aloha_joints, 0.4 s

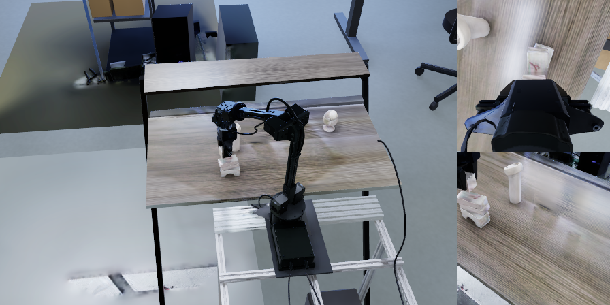R joints 33 0 27 1 63 108, 224 150 99, -1 -1 -100, -97 -25 1, 28. Camera -757 253 1090, 70 -8 -71, -12 -99 0
[0.577, 0.001, 0.477, 0.010, 1.107, 1.884, 0.49]

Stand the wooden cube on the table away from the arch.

[0.576, -0.015, 0.454, 0.008, 1.135, 1.885, 0.31]
